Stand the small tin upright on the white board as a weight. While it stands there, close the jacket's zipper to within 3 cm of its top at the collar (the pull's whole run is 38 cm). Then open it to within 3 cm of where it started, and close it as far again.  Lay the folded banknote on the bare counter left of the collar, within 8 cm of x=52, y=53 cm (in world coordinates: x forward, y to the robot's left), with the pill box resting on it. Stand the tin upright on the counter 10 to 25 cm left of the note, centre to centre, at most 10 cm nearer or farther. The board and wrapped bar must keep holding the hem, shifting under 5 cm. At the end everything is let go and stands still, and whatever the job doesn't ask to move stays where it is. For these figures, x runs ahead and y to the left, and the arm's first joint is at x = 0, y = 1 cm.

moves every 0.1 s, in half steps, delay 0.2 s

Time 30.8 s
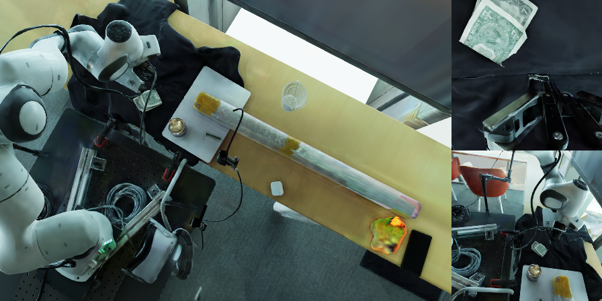C582 R422864374500600501412499547007e375721300

R373502561
R372504559
R372504559
R370504560495502497493
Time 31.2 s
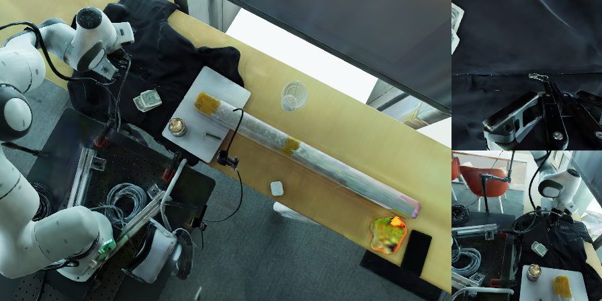C582 R402862385499600502412498547007e367723299

R370506560495502497493
R370506560495502497493
R391508550493502497493
R412508540493502497493
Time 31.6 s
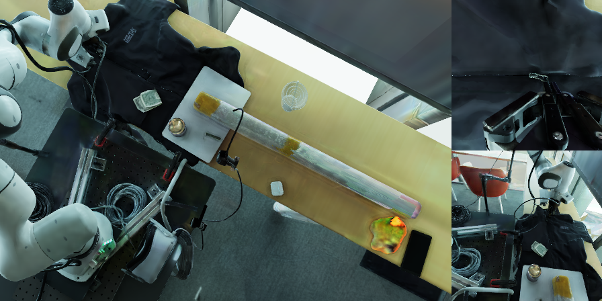C582 R382862395499600503412498547007e360728299

R443510524493502495493
R468508514493502495493
R486508502493502495493
R497506496495502497493
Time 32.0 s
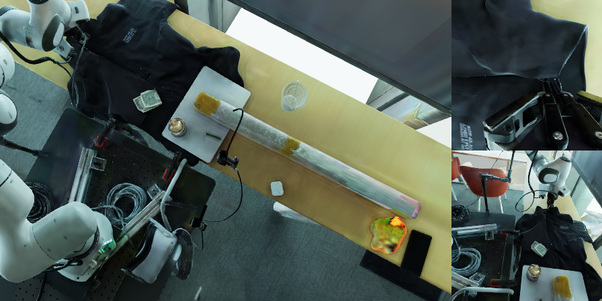C582 R368862402499600502412498547007e356733300

R503504495495502497493
R505502493495502497493
R505502493495502497493
R505502493495502497493
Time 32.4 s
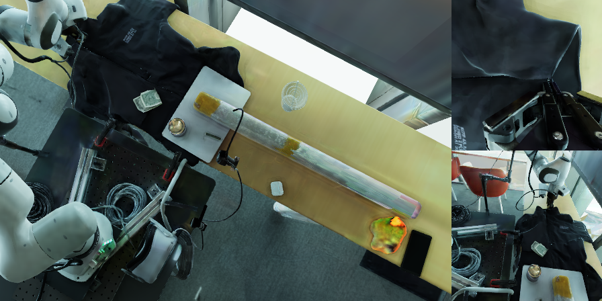C582 R367862402499600502412498547007e355734301

R505502493
R503504493
R503504495
R501504496
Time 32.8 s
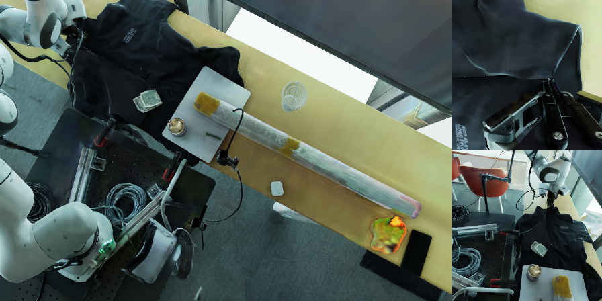C582 R367862402500600501412500547007e355735301

R499504496
hold
hold
R496500499
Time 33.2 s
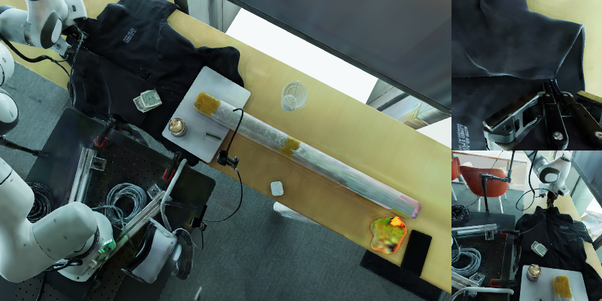C582 R368862402501600500412501548007e355735301

R496498499
R496498499
R496498499
R496498499
R498498498
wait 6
R498498498500500500525
R498498498500500500525
R498498498500500500524
R502498502502500500515
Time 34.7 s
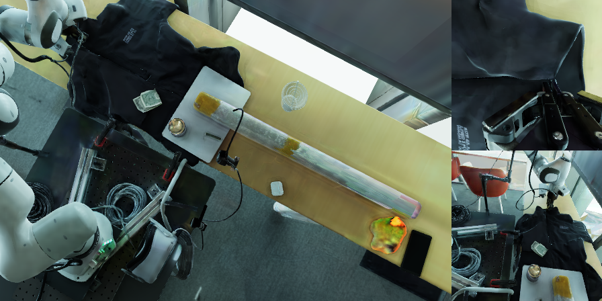C582 R367863402501600500412501548012e356735301

R504496501502500500506
R504496501
R504496501
R504496501
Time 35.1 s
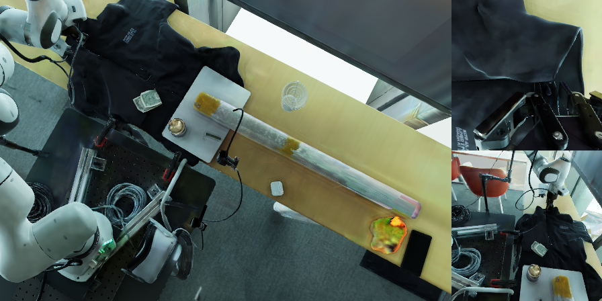C582 R367863401500600499412501548032e356735301

R504498501
R504498501
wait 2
R502476498500504500500
R503452495500508500500
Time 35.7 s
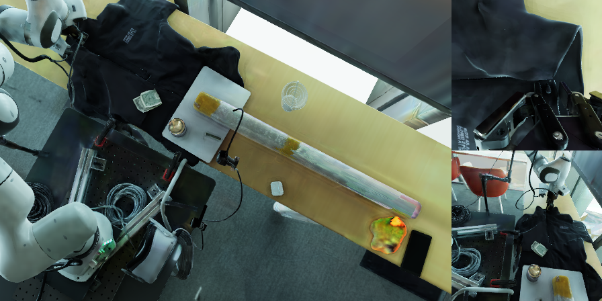C582 R367862402500600500413500548032e356734301

R515426483500516500540
R527410467498520500540
R559430433496524501540
R589458407494528501540
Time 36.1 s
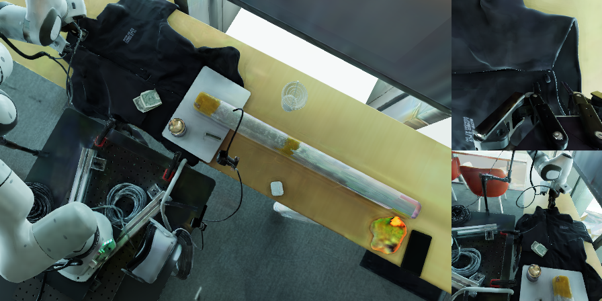C582 R369856403501600502415500552039e356731299

R617486384494530501536
R634502376496532501527
R638508376498534502519
R637506378501532504510
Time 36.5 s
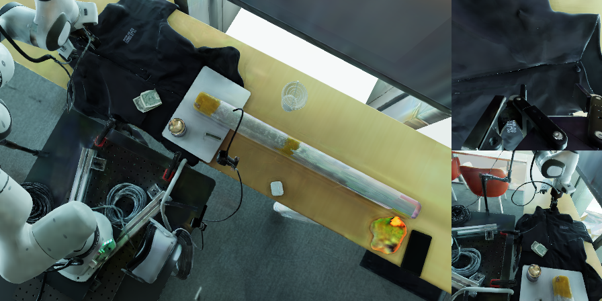C582 R384850393502600500423501564074e359722295

R635502382503530504500
R634500387503530504500
R633498391505530503500
R634498395505530505500
